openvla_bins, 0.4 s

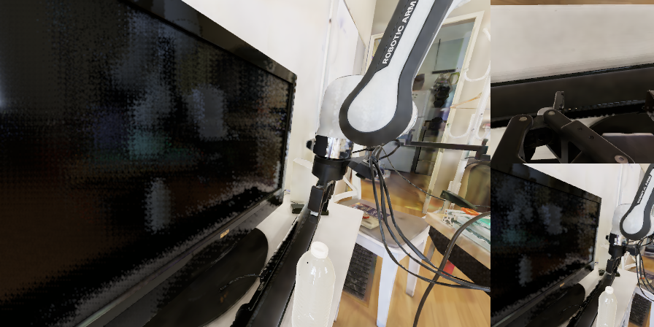R 200 143 498, -7 96 27, -61 17 -77, 82. Camera 403, 3 -97 -24

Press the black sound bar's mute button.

96 138 113 126 121 123 238
